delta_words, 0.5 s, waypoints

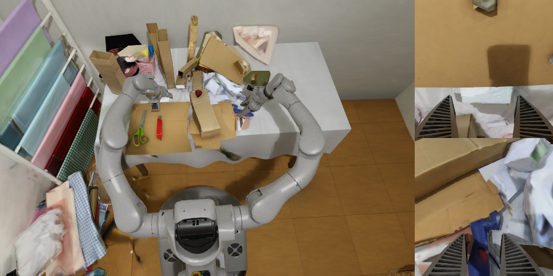R 182 1137 779, -42 89 19, 32 -5 95, 63. L -274 1142 874, -1 87 48, -100 1 -3, 113. Camera 1165, 0 88 47, 100 1 0

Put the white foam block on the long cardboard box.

R down 3 tipaway 0 open 1 L right 1 down 4 tipaway 0 open 1
